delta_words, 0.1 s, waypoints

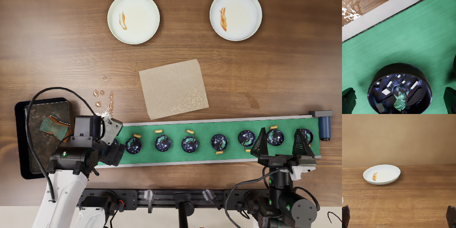R 297 563 -44, 4 5 100, 100 1 -5, 94. L -211 700 -98, 0 100 0, 92 0 -38, 82. Camera 749, 0 100 1, 100 0 0

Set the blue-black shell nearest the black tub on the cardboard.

R right 0 L down 6 near 1 cw 1 open 1
